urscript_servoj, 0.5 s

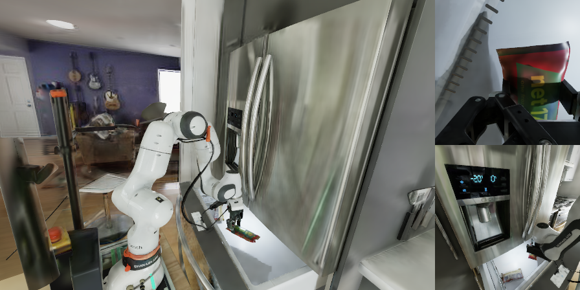R joints 26 21 -18 -142 2 167 77, 500 40 -116, 12 -9 -99, 93 35 9, 56. Camera -109 -624 600, 54 80 -26, 84 -54 7
servoj([0.4616, 0.3748, -0.3193, -2.4741, 0.0300, 2.9194, 1.3513])
rq_move(93)

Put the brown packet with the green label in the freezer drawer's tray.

servoj([0.4708, 0.3448, -0.3294, -2.4931, 0.0193, 2.9099, 1.3556])
rq_move(210)
